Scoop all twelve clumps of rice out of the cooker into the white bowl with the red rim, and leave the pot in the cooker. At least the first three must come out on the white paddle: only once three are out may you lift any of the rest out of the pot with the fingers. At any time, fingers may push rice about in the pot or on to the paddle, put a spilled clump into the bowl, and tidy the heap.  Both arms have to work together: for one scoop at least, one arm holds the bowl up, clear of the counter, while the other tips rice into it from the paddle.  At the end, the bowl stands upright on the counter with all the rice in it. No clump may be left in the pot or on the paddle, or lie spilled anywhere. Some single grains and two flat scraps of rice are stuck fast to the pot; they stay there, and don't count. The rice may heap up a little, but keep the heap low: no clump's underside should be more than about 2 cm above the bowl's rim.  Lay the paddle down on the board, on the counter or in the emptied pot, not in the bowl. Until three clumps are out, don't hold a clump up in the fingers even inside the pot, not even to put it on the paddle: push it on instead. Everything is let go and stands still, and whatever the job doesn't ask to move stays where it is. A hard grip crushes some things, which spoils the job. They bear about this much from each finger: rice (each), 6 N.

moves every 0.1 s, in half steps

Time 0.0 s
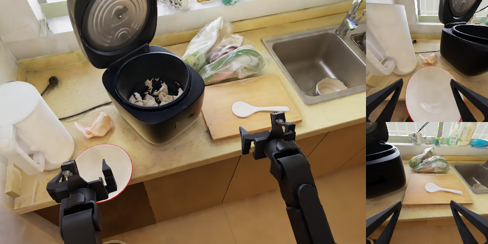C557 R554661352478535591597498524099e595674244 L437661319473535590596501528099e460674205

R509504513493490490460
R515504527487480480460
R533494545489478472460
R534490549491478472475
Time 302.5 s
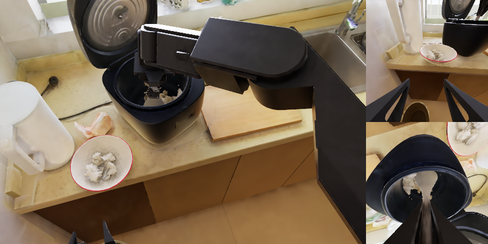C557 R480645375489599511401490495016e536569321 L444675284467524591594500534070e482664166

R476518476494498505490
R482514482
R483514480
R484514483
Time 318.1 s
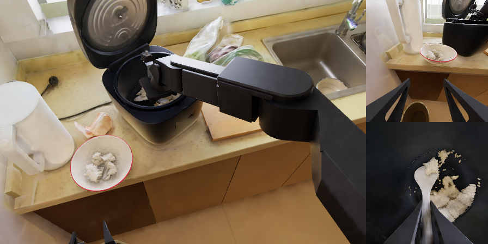C557 R477667381468593520582517554016e549594327 L444675284467524591594500534070e482664166

R500500500500500500490
R500500500500500500490
R495496503
hold
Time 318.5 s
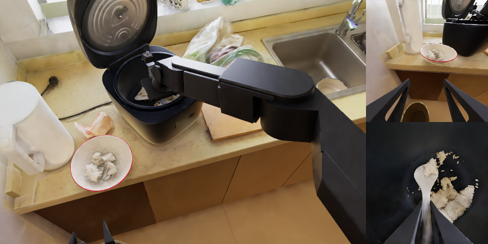C557 R477668381468592521582516555016e550594327 L444675284467524591594500534070e482664166

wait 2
R499494502501500502490
R500488506503500505490
R500486508506500508490
R502482509507502510490
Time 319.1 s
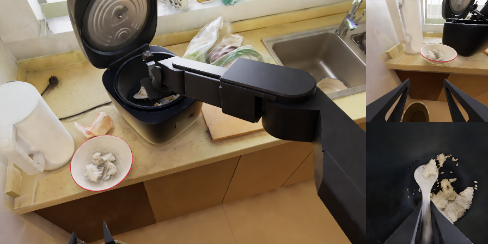C557 R477667382465591524582517555016e551594327 L444675284467524591594500534070e482664166

R503484505507502510490
R507486504507502510490
R510492503509504513490
R510496501511504514490
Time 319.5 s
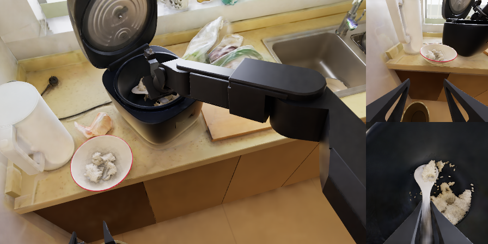C557 R476665383459586532582519554016e556595328 L444675284467524591594500534070e482664166

R509496496507502510490
R505490497507500506490
R506482500
R510480503
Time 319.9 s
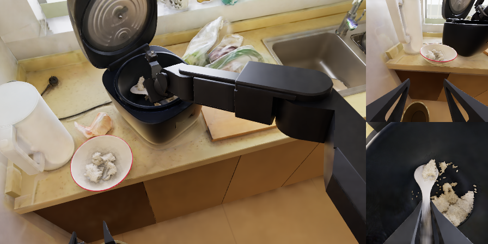C557 R476664381456583534581520555016e559596329 L444675284467524591594500534070e482664166

R510478509
R512478510501502502490
R509470511503502505490
R511472512
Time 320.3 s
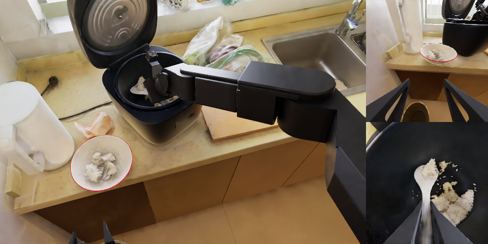C557 R476663381455583534581521555016e560596329 L444675284467524591594500534070e482664166

R511470514
R509466513
R510464515
R508468515
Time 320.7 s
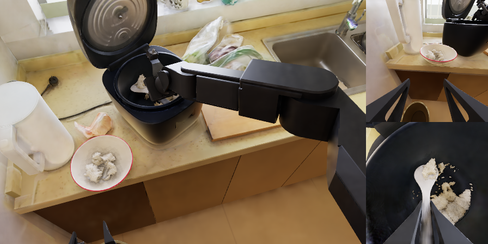C557 R477662381455582535581520555016e561595329 L444675284467524591594500534070e482664166

R507474512
R507476512
R507476512
R505476512
R505480512
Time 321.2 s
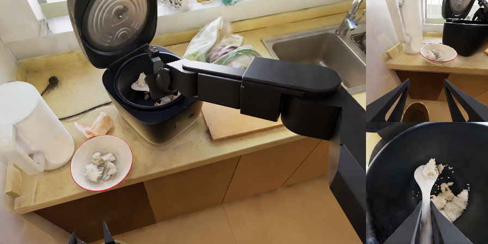C557 R477660382455582535581520555016e562594329 L444675284467524591594500534070e482664166

R502486507
R501494502
hold
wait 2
R499492498508500494490
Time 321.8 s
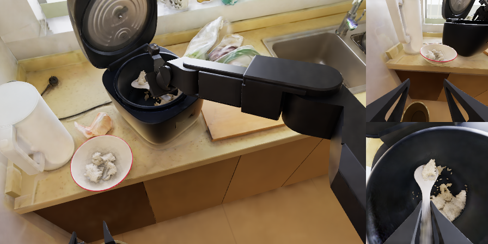C557 R478659383456582536582520554016e562593330 L444675284467524591594500534070e482664166

R497486497514500489490
R492474491514496494490
R491472487513496499490
R498472485517496507490
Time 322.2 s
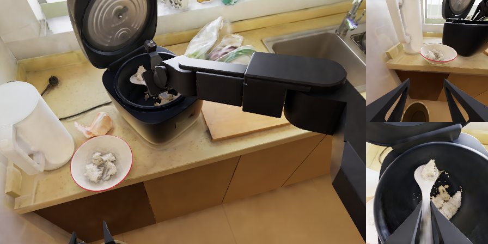C557 R477653382457579544582514556016e564590330 L444675284467524591594500534070e482664166

R510470488523498515490
R513474485526498518490
R509484478525496520490
R504500466522494519490
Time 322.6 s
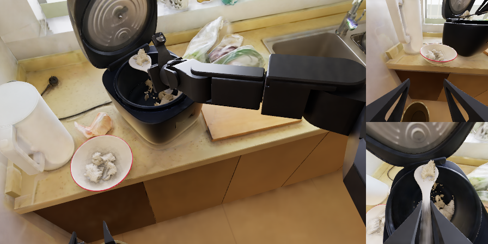C557 R479643383447560560580513558016e573591330 L444675284467524591594500534070e482664166

R509510461520496518490
R500510435511476512490e552542494
R485508408503454505490e554526495
R470510389499454504490
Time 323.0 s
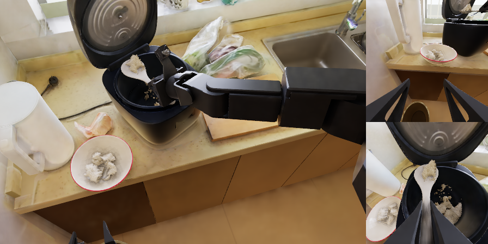C557 R478640371431550553567514573016e582596330 L444675284467524591594500534070e482664166

R460514380499460502490
R447530366498460499490
R448544364499462498490
R450570377497472495490
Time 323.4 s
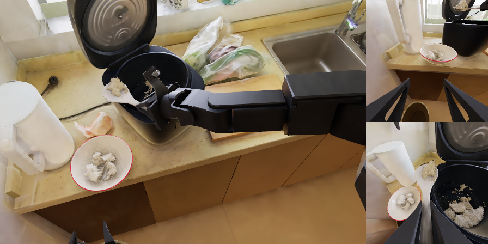C557 R472641354421548539550513586016e583597330 L444675284467524591594500534070e482664166

R447590381495478494490e453572490
R449608387493484494490e449588483
R457616398489490495490
R462606416491490489490
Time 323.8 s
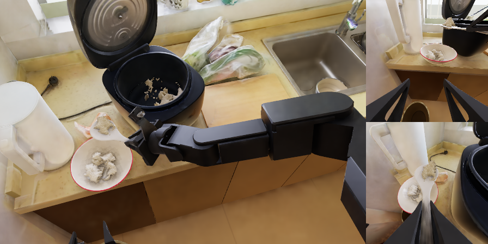C557 R463659333419552529541513590016e574610327 L444675284467524591594500534070e482664166

R465602427490492483490
R476586460485494466490
R484570477476492453490e438494497
R480518496474498455490e435468500
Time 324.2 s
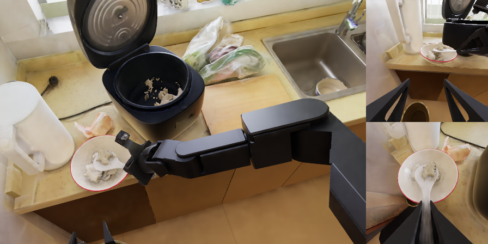C557 R462675324436576515540517590016e563611326 L444675284467524591594500534070e482664166

R471472508472504459490
R456446508472508467490
R451450504469514472490
R453464503464520475490
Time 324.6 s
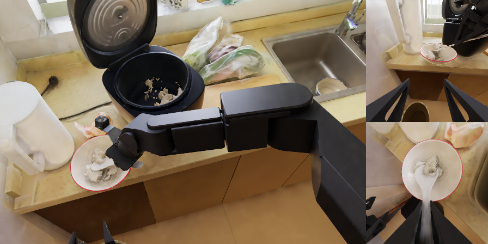C557 R457667324458591496552527581016e551602326 L444675284467524591594500534070e482664166

R456468508462522474490
R455466512462530479490
R454468516465536486490e434496475
R459458511468532487490e442490477
